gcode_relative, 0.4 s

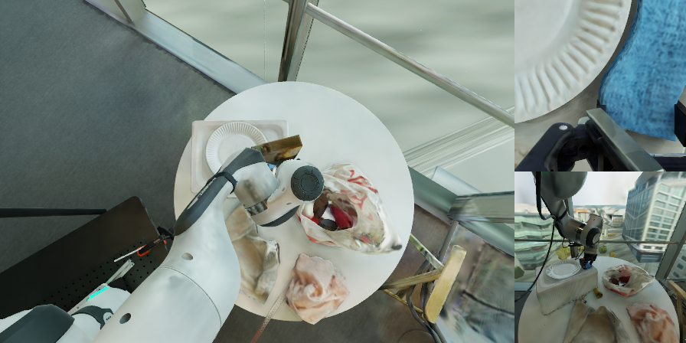R 681 138 166, 6 23 -97, 97 -25 0, 51. Camera 556 61 912, 8 15 -99, 87 -49 0

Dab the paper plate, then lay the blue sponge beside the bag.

G91 G1 X-1.7 Y-1.1 Z24.4 A0.0 B0.1 C0.0 S10.4
